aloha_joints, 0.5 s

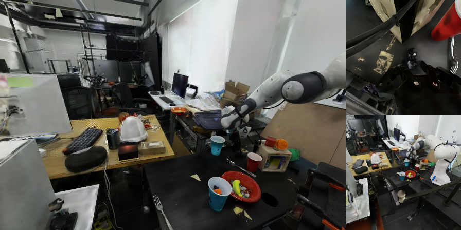R joints -20 79 -6 -62 -8 120 -27, 548 -289 14, -42 -6 -91, -16 99 1, 56. Camera 247 601 602, 70 -61 -36, -65 -76 4
[-0.348, 1.373, -0.098, -1.089, -0.137, 2.087, -0.470, 0.63]

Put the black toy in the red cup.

[-0.347, 1.347, -0.098, -1.126, -0.150, 2.102, -0.482, 0.00]
